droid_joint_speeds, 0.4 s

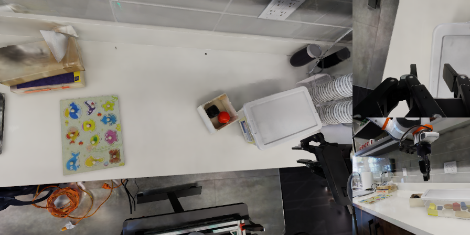R joints 7 -14 -42 -129 -12 119 47, 400 -297 228, 0 0 -100, 97 25 0, 40. Camera 454 200 700, 16 -17 -97, -4 -99 17

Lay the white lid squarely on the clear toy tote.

[0.00, 0.00, 0.00, 0.00, 0.00, 0.00, 0.00, 0.54]
